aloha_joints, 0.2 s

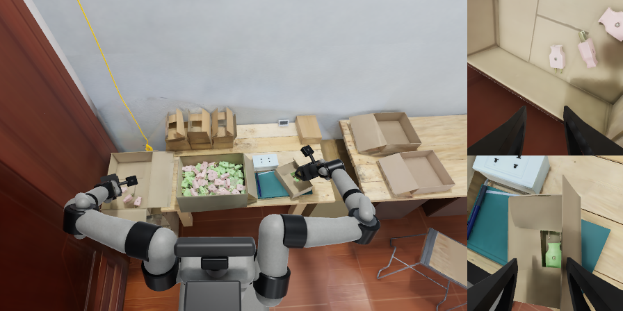R joints -44 75 -51 -91 62 34 -33, 456 -362 122, 36 40 -84, 46 -86 -21, 48. L joints -68 63 -101 -71 21 12 -11, 418 497 73, 44 24 -87, -83 -26 -49, 36. Camera -163 -34 1239, 54 -2 -84, -2 -100 1
[-1.191, 1.100, -1.765, -1.242, 0.364, 0.208, -0.190, 0.40, -0.766, 1.304, -0.890, -1.590, 1.075, 0.600, -0.578, 0.53]

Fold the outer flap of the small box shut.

[-1.191, 1.100, -1.765, -1.242, 0.364, 0.208, -0.190, 0.40, -0.742, 1.301, -0.920, -1.634, 1.112, 0.574, -0.497, 0.38]
